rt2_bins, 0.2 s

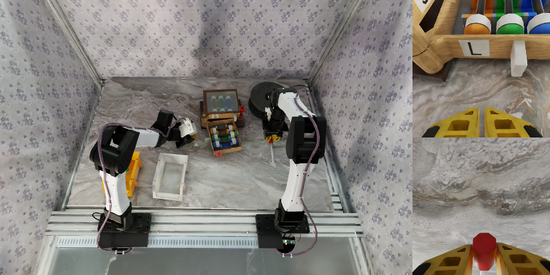R 354 -299 61, -22 0 -97, -1 -100 0, 16. L 379 51 37, 28 -75 -60, -95 -29 -9, 2. Camera -138 -15 952, 49 1 -87, 1 -100 0

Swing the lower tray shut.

0 128 128 128 128 128 128 251 128 127 128 128 127 128 251
